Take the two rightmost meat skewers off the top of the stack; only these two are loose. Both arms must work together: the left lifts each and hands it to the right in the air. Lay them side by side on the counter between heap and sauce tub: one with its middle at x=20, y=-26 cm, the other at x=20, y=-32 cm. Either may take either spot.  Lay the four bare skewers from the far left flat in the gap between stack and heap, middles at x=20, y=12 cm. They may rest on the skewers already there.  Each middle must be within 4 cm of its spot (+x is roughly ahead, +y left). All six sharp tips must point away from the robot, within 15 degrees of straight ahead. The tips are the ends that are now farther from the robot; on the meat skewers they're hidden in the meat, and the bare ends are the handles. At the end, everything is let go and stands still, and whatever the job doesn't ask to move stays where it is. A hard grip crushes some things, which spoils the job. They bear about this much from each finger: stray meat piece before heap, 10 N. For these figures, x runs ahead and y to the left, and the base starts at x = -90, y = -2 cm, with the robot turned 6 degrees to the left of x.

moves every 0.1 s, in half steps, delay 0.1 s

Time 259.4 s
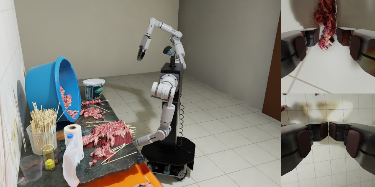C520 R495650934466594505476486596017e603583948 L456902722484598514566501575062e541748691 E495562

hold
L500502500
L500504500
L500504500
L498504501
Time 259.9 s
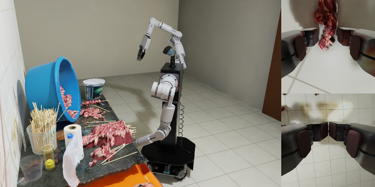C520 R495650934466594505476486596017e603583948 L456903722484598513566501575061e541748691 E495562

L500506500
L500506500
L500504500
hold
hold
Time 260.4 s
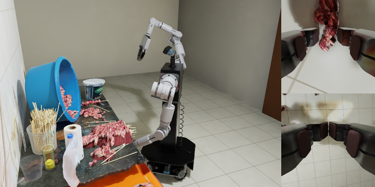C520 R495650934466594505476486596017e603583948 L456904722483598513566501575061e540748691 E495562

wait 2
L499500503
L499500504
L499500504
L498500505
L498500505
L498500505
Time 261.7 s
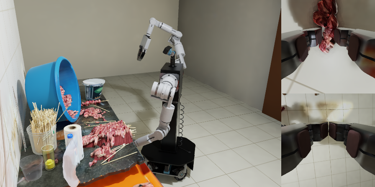C520 R495650934466594505476486596017e603583948 L455904724484598513566500575044e539748692 E495562

hold
hold
hold
hold
hold
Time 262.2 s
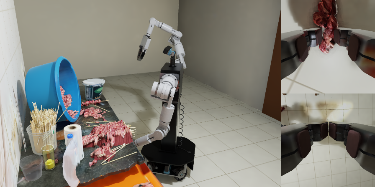C520 R495650934466594505476486596017e603583948 L455904724484598513566500575041e538748692 E495562

hold
hold
hold
hold
hold
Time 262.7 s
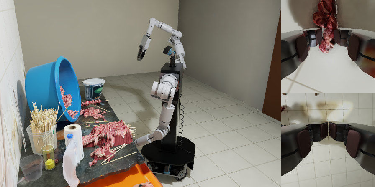C520 R495650934466594505476486596017e603583948 L455904724484598513566500575044e538748692 E495562

hold
hold
hold
hold
hold
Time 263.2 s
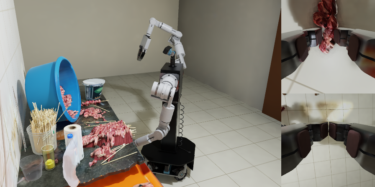C520 R495650934466594505476486596017e603583948 L455904724484598513566500575042e538748692 E495562

hold
hold
hold
hold
hold
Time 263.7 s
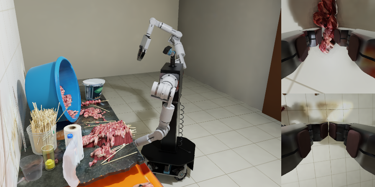C520 R495650934466594505476486596017e603583948 L455904724484598513566500575043e538748692 E495562

hold
hold
hold
hold
hold
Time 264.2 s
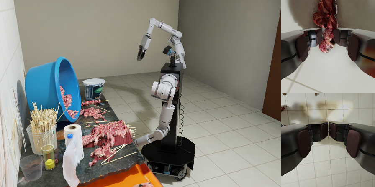C520 R495650934466594505476486596017e603583948 L455904724484598513566500575042e538748692 E495562

hold
hold
hold
hold
hold
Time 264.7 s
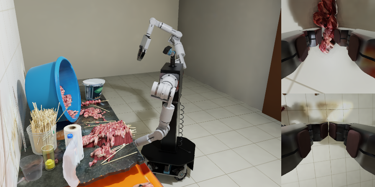C520 R495650934466594505476486596017e603583948 L455904724484598513566500575043e538748692 E495562

hold
hold
hold
hold
hold
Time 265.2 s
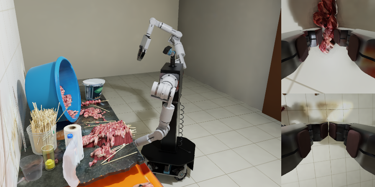C520 R495650934466594505476486596017e603583948 L455904724484598513566500575042e538748692 E495562

hold
hold
hold
hold
hold
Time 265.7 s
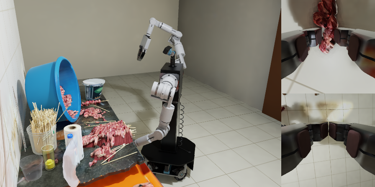C520 R495650934466594505476486596017e603583948 L455904724484598513566500575043e538748692 E495562

hold
hold
hold
hold
hold
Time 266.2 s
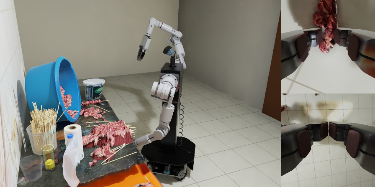C520 R495650934466594505476486596017e603583948 L455904724484598513566500575043e538748692 E495562

hold
hold
hold
hold
hold
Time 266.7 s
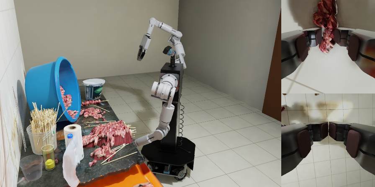C520 R495650934466594505476486596017e603583948 L455904724484598513566500575042e538748692 E495562

hold
hold
hold
hold
hold
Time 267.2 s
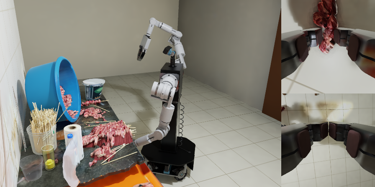C520 R495650934466594505476486596017e603583948 L455904724484598513566500575044e538748692 E495562

hold
hold
hold
hold
hold
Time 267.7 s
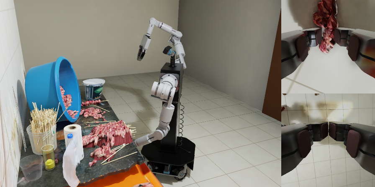C520 R495650934466594505476486596017e603583948 L455904724484598513566500575041e538748692 E495562

hold
hold
hold
hold
hold
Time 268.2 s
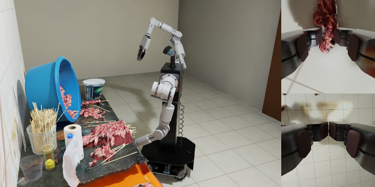C520 R495650934466594505476486596017e603583948 L455904724484598513566500575044e538748692 E495562

hold
hold
hold
hold
hold
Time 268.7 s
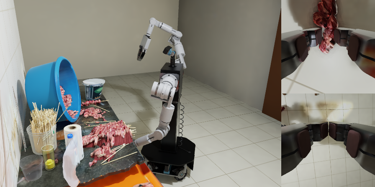C520 R495650934466594505476486596017e603583948 L455904724484598513566500575041e538748692 E495562

hold
hold
hold
hold
hold
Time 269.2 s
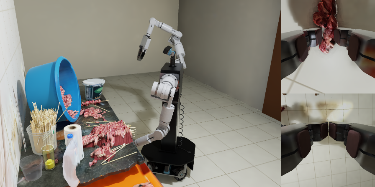C520 R495650934466594505476486596017e603583948 L455904724484598513566500575044e538748692 E495562

hold
hold
hold
hold
hold
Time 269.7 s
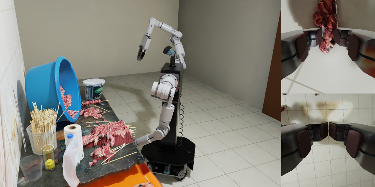C520 R495650934466594505476486596017e603583948 L455904724484598513566500575041e538748692 E495562

hold
hold
hold
hold
hold
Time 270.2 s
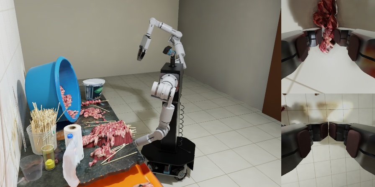C520 R495650934466594505476486596017e603583948 L455904724484598513566500575043e538748692 E495562

hold
hold
hold
hold
hold
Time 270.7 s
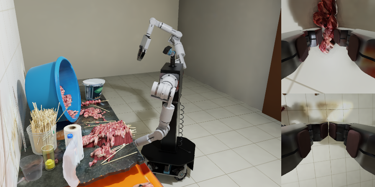C520 R495650934466594505476486596017e603583948 L455904724484598513566500575042e538748692 E495562

hold
hold
hold
hold
hold
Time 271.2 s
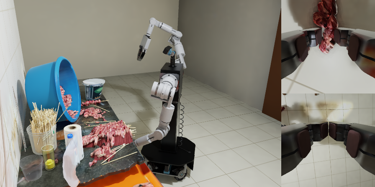C520 R495650934466594505476486596017e603583948 L455904724484598513566500575043e538748692 E495562

hold
hold
hold
hold
hold
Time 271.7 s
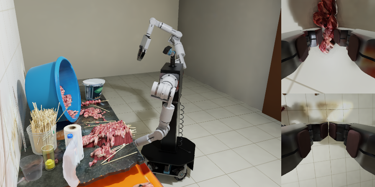C520 R495650934466594505476486596017e603583948 L455904724484598513566500575043e538748693 E495562

hold
hold
L499500498492500490513
L501502497482500479514
L493500505489500487500
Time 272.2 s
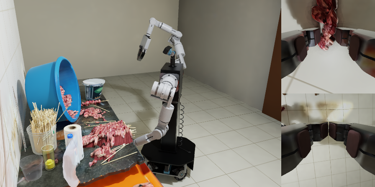C520 R494650934466594505476486596017e603583948 L457905722492599507565500576055e534748695 E495562

L488498507
L498504501
L502506499
L500502500500500500481
L500500500500500500481
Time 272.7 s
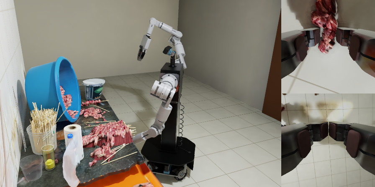C520 R495650934466594505476486596017e603583948 L456905724493600506566500575033e527747699 E495562

hold
hold
hold
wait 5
L500490500
L500480500
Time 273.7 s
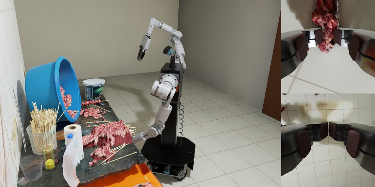C520 R495650934466594505476486596017e603583948 L455904725493600506566500575034e528747699 E495562

L498474501
L500472500
L500472500
L500472500
L500472500
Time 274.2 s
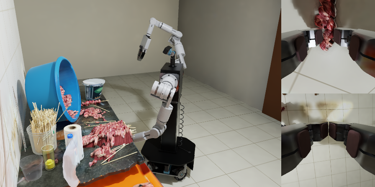C520 R495650934466594505476486596017e603583948 L455896725493600506566500576034e531747697 E495562

L500484500
hold
hold
hold
hold
L492496507501500504540
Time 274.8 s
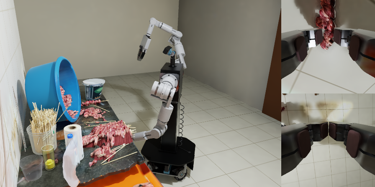C520 R495650934466594505476486596017e603583948 L454894725493600507566500576034e533748696 E495562

L484494514504500505540
L485494516504500505540
L481498513503500503529
L478502510503500503512
L476504509
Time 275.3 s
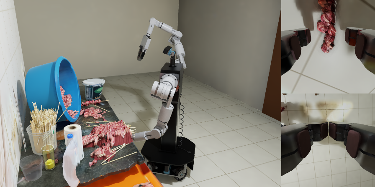C520 R495650934466594505476486596017e603583948 L452894727490599509566500575102e533748696 E495562

L476504511503500503500
L488502507e493498492
L498504501
L499504498
L500510500
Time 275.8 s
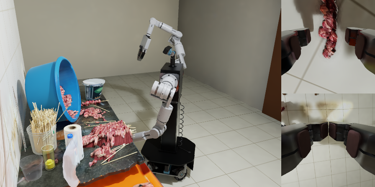C520 R495650934466594505476486596017e603583948 L448895729488599510566500575102e530747696 E495562

L500516500
L500516500
L501514502
L501512502
L500512500
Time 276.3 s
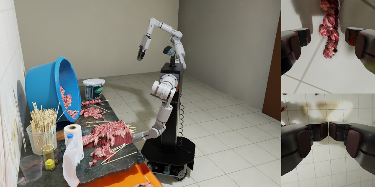C520 R495650934466594505476486596017e603583948 L448899728488599510566500575102e528747697 E495562

L498510501
L499510503
L501508502
L501508502
L500508500
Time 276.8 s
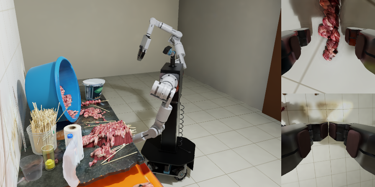C520 R495650934466594505476486596017e603583948 L448902728488599510566500575102e527747697 E495562

L500504500
L500504500
L498504501
L499504503
L501504502
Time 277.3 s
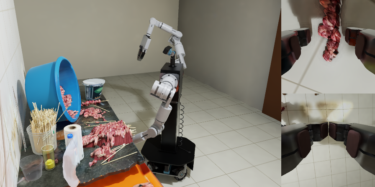C520 R495650934466594505476486596017e603583948 L448903728488599510566500575102e526746698 E495562

L501504502e495498491
L500504500e495498491
L499506498
L499506498
L498504501
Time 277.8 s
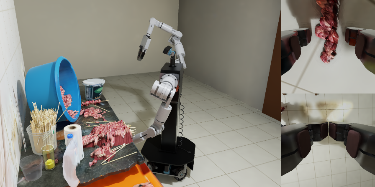C520 R495650934466594505476486596017e603583948 L448904729488599511566500575102e524746698 E495562

L501504502
L500504500
L500504500
hold
hold
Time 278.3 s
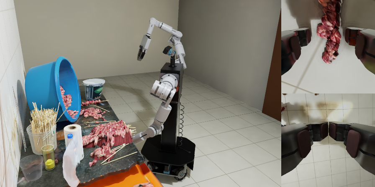C520 R495650934466594505476486596017e603583948 L448905728488599510566500575102e523746698 E495562

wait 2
L499500503500500500488
L499500503500500500488
L498500505
L498500505
L498500505
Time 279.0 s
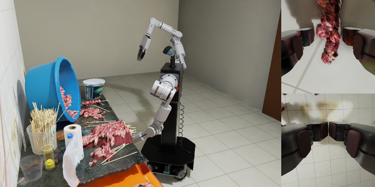C520 R495650934466594505476486596017e603583948 L448905729488599510566500575089e523746699 E495562

L495500504
L497502503
L497500503
L498500505
L497500503
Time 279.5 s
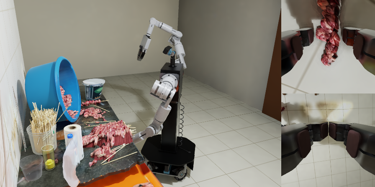C520 R495650934466594505476486596017e603583948 L447905730488599510566500576088e522745699 E495562

L499502503500500500489
L501504502500502500489
L500504500
L500502500500500500470
L501498502500500500471
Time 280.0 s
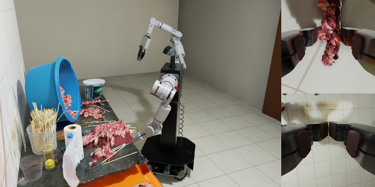C520 R494650934466594505476486596017e603583948 L446906730488599510566500575047e521745700 E495562

L502498499498500501510
hold
hold
hold
hold
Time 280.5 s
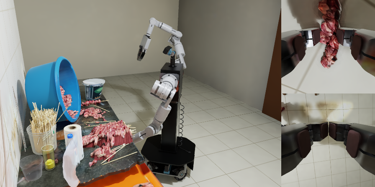C520 R495650934466594505476486596017e603583948 L446905730487599510566501576046e522745700 E495562

hold
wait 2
L499500498500500500477
L500500500500500500477
hold
L500500500500500500508
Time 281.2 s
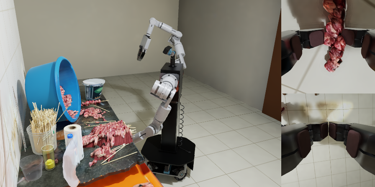C520 R495650934466594505476486596017e603583948 L446905731487599510566501576022e522745700 E495562

hold
hold
hold
hold
hold
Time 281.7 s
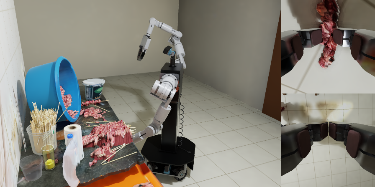C520 R495650934466594505476486596017e603583948 L446905730487599510565501576021e522745700 E495562

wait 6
L500490500
L500480500
L500474500
L499472498
L502472499
L502474499
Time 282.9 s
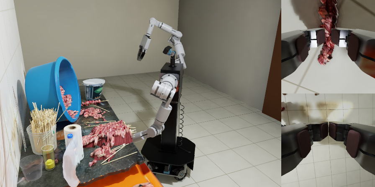C520 R495650934466594505476486596017e603583948 L446898732487599510566500575021e526746698 E495562

L502474499
L499484498
L497496499
L500500500
hold
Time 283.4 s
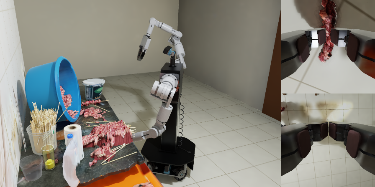C520 R495650934466594505476486596017e603583948 L446895731487599510566501575021e528747696 E495562

hold
hold
L500500500499506498540
L501498502499512496540
L502508499499508498519
L496514501500502500505
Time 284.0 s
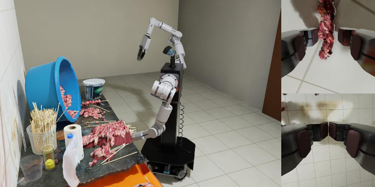C520 R495650934466594505476486596017e603583948 L447896731489599510570500572065e526746696 E495562

L502516499
L500514500
L500514500
L500512500
L500510500
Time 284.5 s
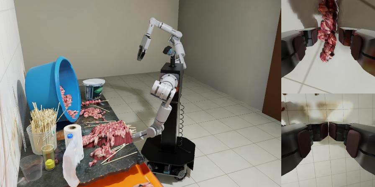C520 R495650934466594505476486596017e603583948 L447900729490599509570500572066e524746697 E495562

L500510500
L501508502
L500508500
L500508500
L500504500
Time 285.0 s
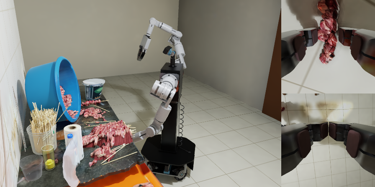C520 R495650934466594505476486596017e603583948 L447902729490599509570500572066e522745699 E495562

L501504502
L501504502
L500504500
L498504501
L500506500
